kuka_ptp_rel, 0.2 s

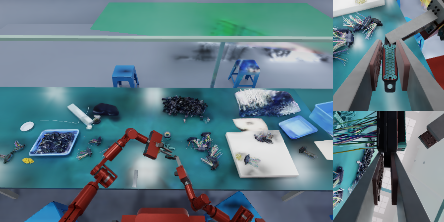R joints 125 -82 -145 -107 -28 58 -54, 478 -82 191, 96 28 -8, -1 31 95, 7. L joints -151 -98 135 -56 -80 74 61, 496 -29 235, -12 -79 -60, -97 21 -8, 15. Camera -60 -13 1259, 67 1 -74, 1 -100 0

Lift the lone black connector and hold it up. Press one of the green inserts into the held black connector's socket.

R: GRIP(0.0)
L: PTP_REL {A1 0.22, A2 0.20, A3 0.63, A4 0.03, A5 -0.36, A6 -0.42, A7 0.16}
L: GRIP(16.2)
